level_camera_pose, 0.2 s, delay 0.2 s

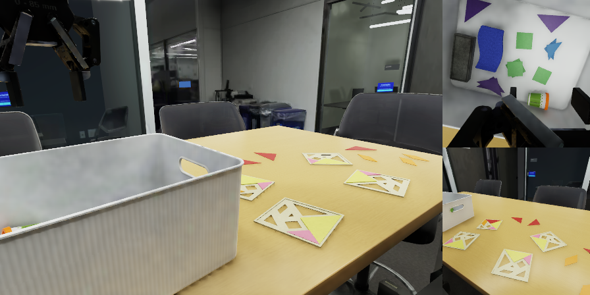R -209 19 324, 1 100 1, -61 1 -79, 65. Camera 273, 0 26 97, 100 2 0
R448505331501600501439501421065

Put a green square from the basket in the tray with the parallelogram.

R447518334500600500476500403065
